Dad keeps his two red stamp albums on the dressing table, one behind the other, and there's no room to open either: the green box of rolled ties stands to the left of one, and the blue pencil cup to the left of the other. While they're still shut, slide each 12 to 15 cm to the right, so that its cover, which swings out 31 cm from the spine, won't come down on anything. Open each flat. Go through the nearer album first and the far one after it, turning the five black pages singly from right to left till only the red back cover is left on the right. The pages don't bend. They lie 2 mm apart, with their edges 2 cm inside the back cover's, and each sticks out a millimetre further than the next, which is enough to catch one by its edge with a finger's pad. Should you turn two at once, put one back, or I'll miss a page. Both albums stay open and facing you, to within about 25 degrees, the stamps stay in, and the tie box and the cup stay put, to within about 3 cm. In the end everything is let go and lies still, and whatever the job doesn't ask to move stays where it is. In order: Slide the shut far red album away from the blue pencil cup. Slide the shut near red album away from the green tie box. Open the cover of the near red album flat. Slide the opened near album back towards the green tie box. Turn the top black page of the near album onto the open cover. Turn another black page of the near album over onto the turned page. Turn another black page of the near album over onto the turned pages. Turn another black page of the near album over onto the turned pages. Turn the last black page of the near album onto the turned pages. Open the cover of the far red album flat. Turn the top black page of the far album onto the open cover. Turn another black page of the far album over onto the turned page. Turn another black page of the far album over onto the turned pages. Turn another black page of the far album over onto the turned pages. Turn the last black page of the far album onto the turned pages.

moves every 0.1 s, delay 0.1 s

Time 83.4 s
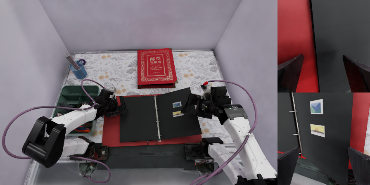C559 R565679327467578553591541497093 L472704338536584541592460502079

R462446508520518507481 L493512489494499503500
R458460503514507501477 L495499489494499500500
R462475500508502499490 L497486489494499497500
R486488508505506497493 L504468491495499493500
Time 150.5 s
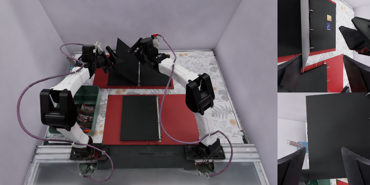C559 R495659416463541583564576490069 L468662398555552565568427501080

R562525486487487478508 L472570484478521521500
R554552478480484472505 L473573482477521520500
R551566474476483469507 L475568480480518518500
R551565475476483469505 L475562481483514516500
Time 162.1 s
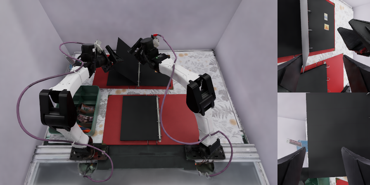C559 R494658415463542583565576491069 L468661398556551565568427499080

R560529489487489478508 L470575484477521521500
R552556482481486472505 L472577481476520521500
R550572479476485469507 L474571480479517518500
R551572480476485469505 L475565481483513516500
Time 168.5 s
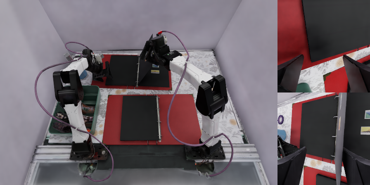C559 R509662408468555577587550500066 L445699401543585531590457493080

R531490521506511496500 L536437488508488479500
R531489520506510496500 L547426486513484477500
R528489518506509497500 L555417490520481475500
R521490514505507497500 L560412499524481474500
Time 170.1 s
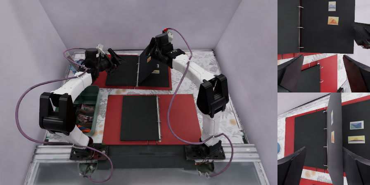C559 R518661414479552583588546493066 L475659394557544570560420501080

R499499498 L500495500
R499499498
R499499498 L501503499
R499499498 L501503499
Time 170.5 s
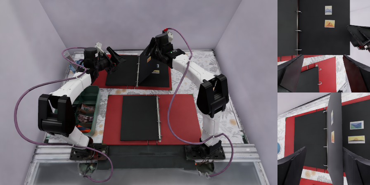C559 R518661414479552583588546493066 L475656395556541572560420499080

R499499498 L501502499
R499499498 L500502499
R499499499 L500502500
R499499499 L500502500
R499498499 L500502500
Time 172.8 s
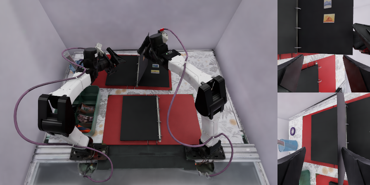C559 R505653411470546584579561495068 L474657394558542570559419500080

R450508513500502518500 L498500502
R447517513499502515500
R450520513499503511500
R456520514500504509500 L500498501
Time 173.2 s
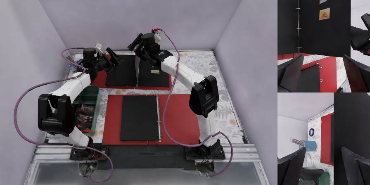C559 R490649412462538585567574497069 L474658394558542570560420499080

R475519513499505505500 L500497501
R490518513499505503500 L500497501
R501518513499505501500 L500497501
R503518513499504500500 L500498501
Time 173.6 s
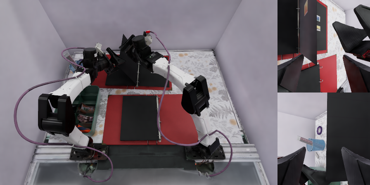C559 R480650412459535584562579497069 L474658394558542570560420499080

R503519512500504499500 L496503501499502503500
R503519512500504499500 L491508501497505506500
R514516510499503499500 L483518502493510510500
R525512507499503498500 L478529500489514514500
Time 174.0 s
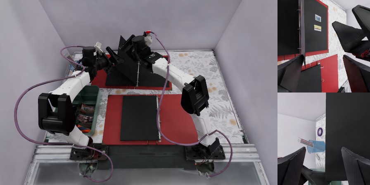C559 R480651413460534585561579497069 L472657395558544569562421498080

R548507502497501497500 L474543497485516517500
R566500496497499496500 L473554491482518519500
R572499490494495490506 L473563487480519519500
R568500487493491486506 L473566484479519520500
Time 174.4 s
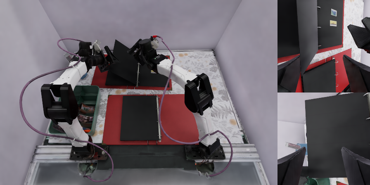C559 R494661416466542584565575488069 L463667400557559557573432497080

R557517484488486480508 L474564483480517518500
R550546476481484473500 L475561482482515517500
R548565473475483470507 L475555483485511515500
R549567473474483469505 L473550485488509514500
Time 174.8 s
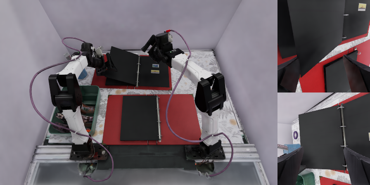C559 R514662416470553579576564486078 L455685400553576538583444496080

R550567476474483469508 L468538488492505514500
R554570476474483469505 L464526492495503514500
R555570474473484469507 L468521501497502513500
R555567473473484470500 L474521509498501512500
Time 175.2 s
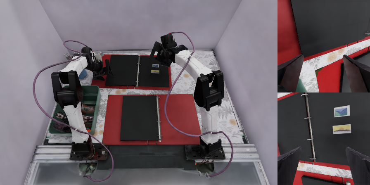C559 R529678414480574564591538484086 L447695399545584531589454494080

R545561475477486475505 L485523506497501509500
R538557476481488479500 L493525497495501506500
R523551479486491485500 L497521492495500504500
R512547483490493490500 L498516493496500503500
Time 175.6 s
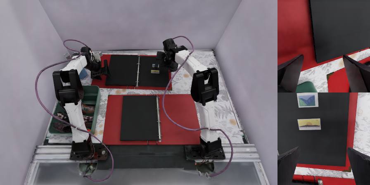C559 R541695411491588548598516489091 L442700402540587531592460493080

R504541485492495493500 L499516492497500502500
R500537486493497495500 L499518491497500502500
R499531488495497496500 L500520490496500502500
R501527489496498497500 L500521487495500502500
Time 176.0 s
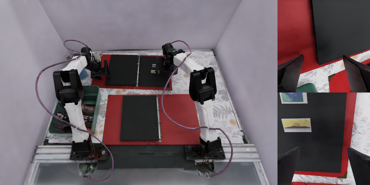C559 R543704410495590544599510491091 L442701403539587531592461492080

R500526488496497498500 L500521486495500502500
R499526488495497498500 L500522484495500501500
R498525488495497498500 L500523483495500501500
R497524487495497497500 L500522484496500501500
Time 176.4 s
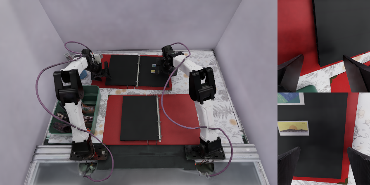C559 R543707410495589545599510491091 L442704402539587531592462493080

R494520486495497498500 L502519484496500501500
R491519485494497499500 L504519484496500500500
R487517484494496500500 L507520483494501499500
R483515484494496501500 L510520482494501498500
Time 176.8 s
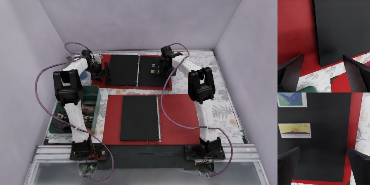C559 R541708411495588546599510491091 L442704402539586532592462492080

R482512485494496502500 L512520481493502497500
R482510485493496502500 L514520480493502496500
R483508486493496503500 L515520479492502496500
R481506486494496504500 L516520478492502495500
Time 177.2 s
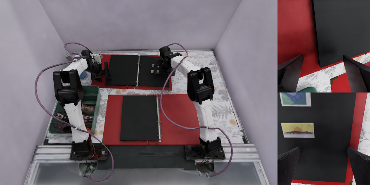C559 R540708411495588546599509492091 L442704402539586533592461491080

R482506486495496504500 L515521477491502496500
R482506486495496504500 L515521477491502496500
R482506486495496504500 L514521477490502497500
R482506486495496504500 L514521476490502497500
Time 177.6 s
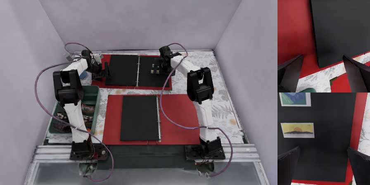C559 R540708411496589546599509492091 L442704402541585534591460490080

R482506486495496504500 L513521476490502497500
R482506486495496504500 L513521476490502497500
R483506486495496504500 L513521477490501497500
R483506486495496504500 L513521477490501497500
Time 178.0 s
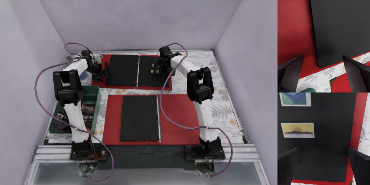C559 R540708411496589546599509492092 L443704402541585534591460490080

R484506486495496504500 L513521477490501498500
R484506487495496504500 L513521477490501498500
R484506487495496504500 L512521477489501498500
R485501486493496503500 L512521477489501498500
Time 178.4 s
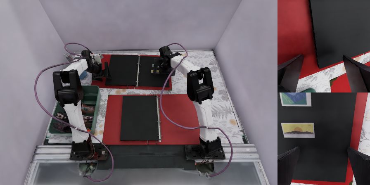C559 R540708411496589546599509492092 L443704402541584534591460490080

R487497485491496502500 L512521477489501498500
R486490489492496503500 L513521477489501497500
R486483493494496504500 L512521477489501497500
R483472498499497506500 L512521477489501498500
R481464504504497509500 L513521477489501498500
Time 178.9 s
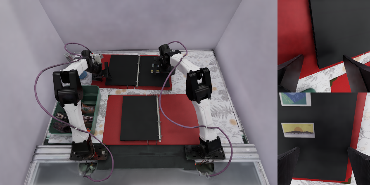C559 R540706411497590543599507492092 L443704402541584534591460490080

R479450508512499516500 L513521477489501497500
R478435512519501524500 L512521477489501497500
R477417512526504532500 L511521477489501498500
R477401514530506537500 L510521478490501499500
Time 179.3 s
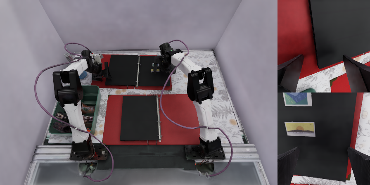C559 R540701411493588547599512491092 L443704402541584534591460490080

R474398513533510536500 L507521479490500499500
R472404512533512533500 L504520480490500500500
R463420511530512521483 L500520481490499502500
R457432509526513509483 L496520483491499503500
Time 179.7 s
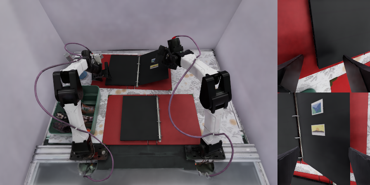C559 R534678411477569569590542489090 L443704402541584534591460490080

R458447508520509501477 L496509485491498501500
R468457508515507497488 L496499487491498500500
R493462515513508498492 L499481489491498496500
R513476519509510497500 L504464493492498492500
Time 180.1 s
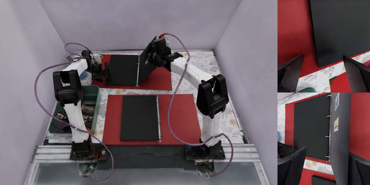C559 R512665409470555578587549498065 L443704401541585532591459491080

R526493517505511496500 L514448495498496488500
R526497516503510496500 L523440493502493484500
R524496515503509496500 L537436486507488479500
R524497514503508497500 L548425484513484477500
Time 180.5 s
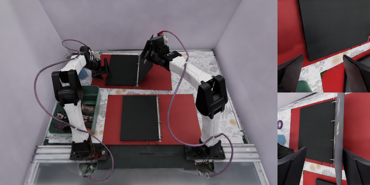C559 R511662410472553580587549498065 L446695401548582531587451495080

R521496513503507497500 L555415488519481475500
R516495509502505498500 L560410497524480474500
R507496505502503499500 L557415503524481474500
R500496501 L550424504522480475500
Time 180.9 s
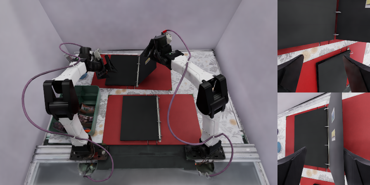C559 R517662413479552583588547492065 L461677393556567549576435500080

R497497499 L537438507518483479500
R497498499 L526449507515484483500
R497498499 L511462510511488489500
R497498499 L502472509508490493500
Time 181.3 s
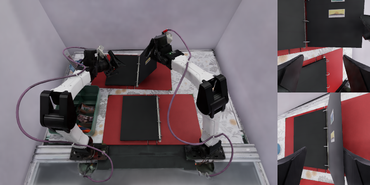C559 R517662414481552583588547491065 L474663392560548564563423499080

R498498499 L498479507506493496500
R498498500 L497483504505494498500
R499498500 L498485502505495498500
R499498500 L498486501504496499500
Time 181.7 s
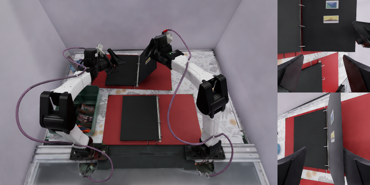C559 R517662414481552583588547491065 L474661394559545567561420500080

L499487500504497499500
L500489500503498500500
L500495500
hold
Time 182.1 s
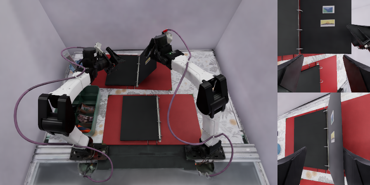C559 R517661414480552583588547492065 L474657394557541571560420498080

L500504499
L500504499
L500504499
L500503500
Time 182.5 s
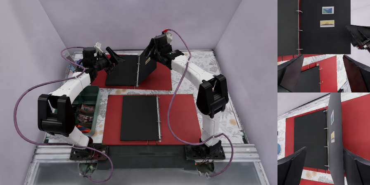C559 R517661414480551583588547492065 L473657394557541571560420498080

L500503499
L500503500
L500502500
L500503500
L500502500
L500503500
L500502500
L500502500
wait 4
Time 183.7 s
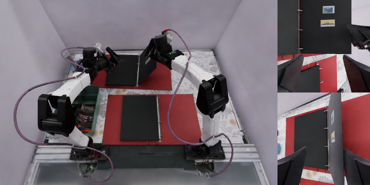C559 R517661414480551583588547492065 L473657394557542571560420499080

hold
R495497499500500502500
R489495498500500505500 L500500500
R478491497501500510500 L500500500
R468487496501500515500
R458485497501500519500
R454485499501500522500
R451488503501501522505
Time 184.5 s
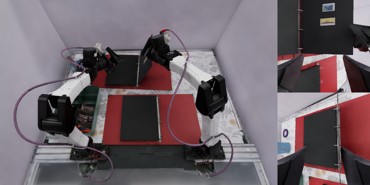C559 R510657412474547584582557494065 L473657394557542571560420499080

R449495505500501522505
R448503507499502519500
R447506507499502516500
R450507507499503513500
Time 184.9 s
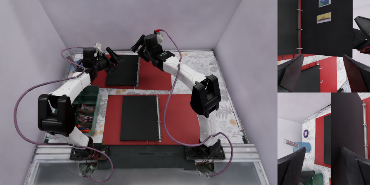C559 R495653413465539585570571496069 L473657394557542571560420499080

R455507507500504510500
R473508507499504507500
R489509506499505504500
R500510506498505502500
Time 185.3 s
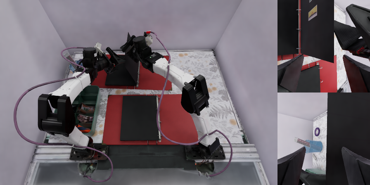C559 R480652413460535585563578498069 L474657394557542571560420499080

R503509507499505501500
R514507506499504501500 L496504501499503503500
R525504504499504500500 L492509502496506505500
R547502499498503498500 L484518502492511511500
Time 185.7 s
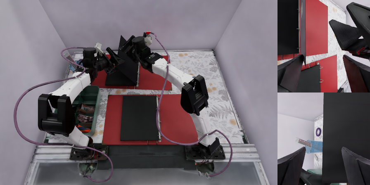C559 R480653414460534585562578497069 L474658394557543570561421499080

R567495492497502496500 L477524503490514515500
R574484478498499491506 L470535500487517518500
R571477467499496487506 L468545496485519519500
R563487453496493479509 L468556491482519520500
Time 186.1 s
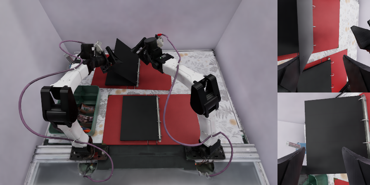C559 R500655413467541585566575490072 L467665398558556559571429498080

R559507445491492473506 L467562488480519521500
R558525441487492468509 L469559487482517519500
R562536440484492466506 L470554487485514517500
R565538442484493465509 L468547487489510515500
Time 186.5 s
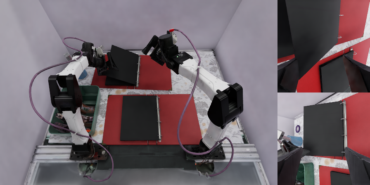C559 R516648399471548583579561493082 L458683399554575539582443497080

R568535443484494466506 L466541490492507514500
R558530451487495470506 L463529496496504514500
R549527459488497475500 L461520501498503515500
R533524472491498482500 L471517507500502513500
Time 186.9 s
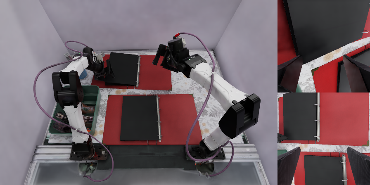C559 R531652385480561577592538494090 L449696397547584528588452495080

R523523481492499487500 L482518512500501512500
R517521487493500491500 L494521510499501509500
R514517490494501493500 L501521509499500508500
R513516491495501494500 L509514506500500506500
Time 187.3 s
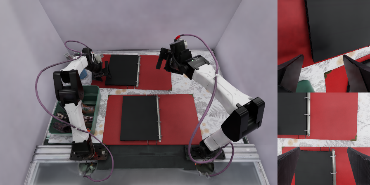C559 R535653381484565574595530495091 L444702400540587528592460495080

R512515491495501494500 L516505505501501505500
R511513492496501495500 L520500503502500504500
R507506495498501497500 L520500501501499504500
R504501497 L519500500500498503500
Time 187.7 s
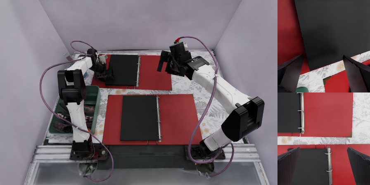C559 R538657380487569571597525493091 L449704401538589527593464491080

R501498499 L519500498499497502500
L521498497
L526497497499499498500
L523497497
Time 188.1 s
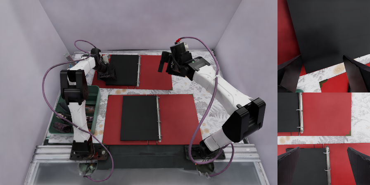C559 R539657379488569572597524493091 L452705401534590528594467492080

L518496497
L502494499500498498500
L488493501500497499500
L482480502500497498500
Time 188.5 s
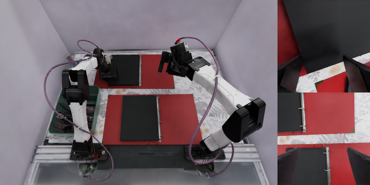C559 R539657379488569571597524493091 L455705401534590527594467491080

L478467502500497498500
L480447498503497498500
L486434493505498498500
L495428478511496498506
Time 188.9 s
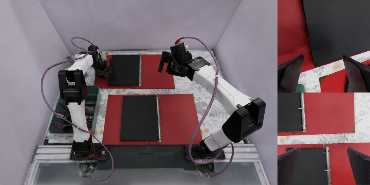C559 R539657379488569571597524493091 L449699403534589529594466495080

L499419472519495499506
L500418467525492499509
L499422472528490499505
L498439483525490500505
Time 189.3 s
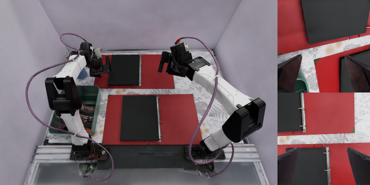C559 R539657379488569571597524493091 L448679393534584542594466492088

L497457490520490500500
L496477498512492500500
L497491500506494500500
L498495502503495500500
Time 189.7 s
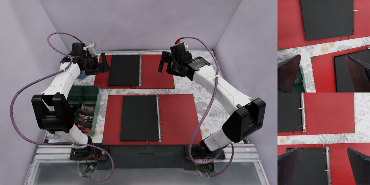C559 R539657379488569572597524493091 L447666388532574559594467492091

L498496501502496500500
L498497500502496500500
L498497499502496500500
L499497499502497500500
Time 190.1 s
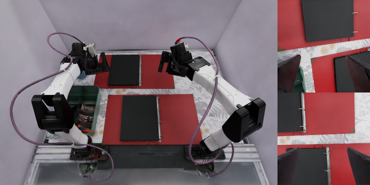C559 R539657379488569572597524493091 L447667389531574560594467493091

L499494499
L500492501
L501495500
hold
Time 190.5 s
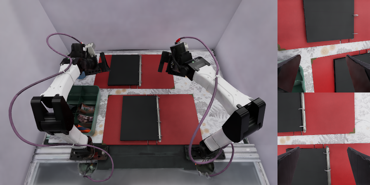C559 R539657379488569572597524493091 L446665389529572563594467495091

L501502499
L500502499
L500502499
L500502500
L500502500
L500502500
L500502500
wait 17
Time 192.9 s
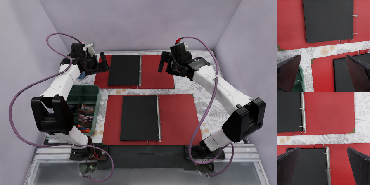C559 R539657379488569572597524493091 L447665389529572563594467495091

done
